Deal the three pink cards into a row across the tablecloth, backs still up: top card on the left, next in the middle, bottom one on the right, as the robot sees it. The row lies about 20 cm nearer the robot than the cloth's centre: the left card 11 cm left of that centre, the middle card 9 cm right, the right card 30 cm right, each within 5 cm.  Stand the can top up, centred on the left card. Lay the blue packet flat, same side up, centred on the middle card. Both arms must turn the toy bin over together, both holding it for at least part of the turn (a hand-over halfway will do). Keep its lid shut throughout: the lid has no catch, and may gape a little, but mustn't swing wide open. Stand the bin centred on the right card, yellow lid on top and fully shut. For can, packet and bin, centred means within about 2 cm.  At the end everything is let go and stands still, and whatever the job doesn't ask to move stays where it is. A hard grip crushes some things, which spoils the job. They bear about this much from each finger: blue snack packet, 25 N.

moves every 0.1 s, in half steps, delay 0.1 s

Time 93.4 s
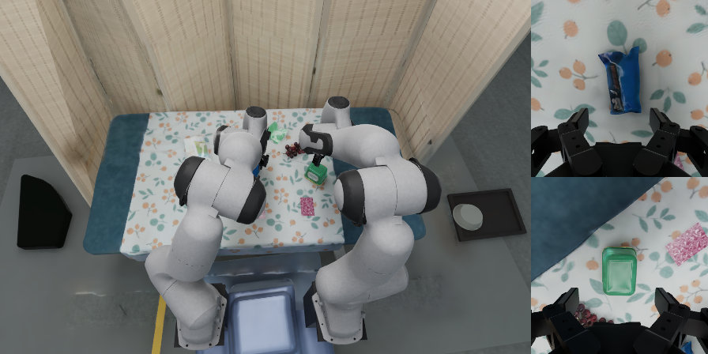C561 R565780431500600500442500419085e571655330 L493797433494600497594505467070e481669337

L510504517505490490500
L505504507502496496500
L502504504
L500504502
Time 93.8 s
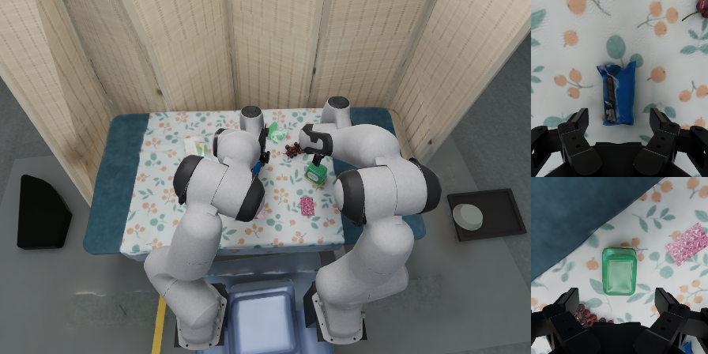C561 R565780431500600500442500419085e571655330 L495798435500600500596500473070e480669339

hold
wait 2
L500528502
L500548502500496500500
L500556504
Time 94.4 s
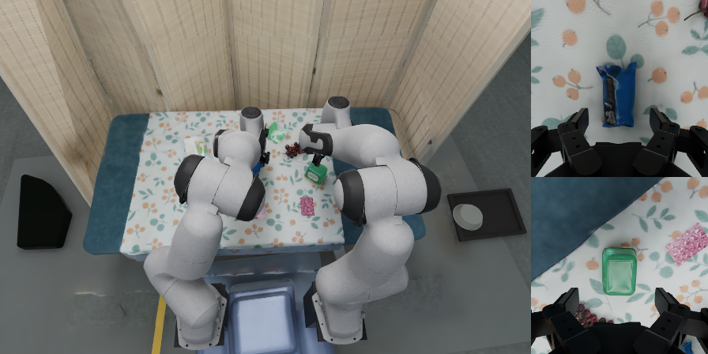C561 R565780431500600500442500419085e571655330 L494801435500600500596500474070e481670340

L502528504
L504514504
L502516502
L500526500
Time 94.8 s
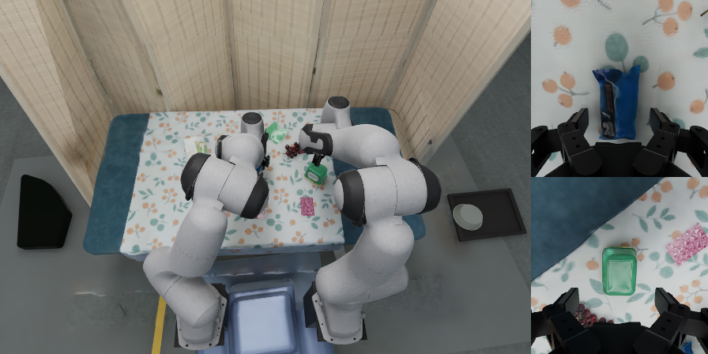C561 R565780431500600500442500419085e571655330 L495808436500600500597500475070e483674343

L502522502
L502514502500498498500
L500512502
L500516504
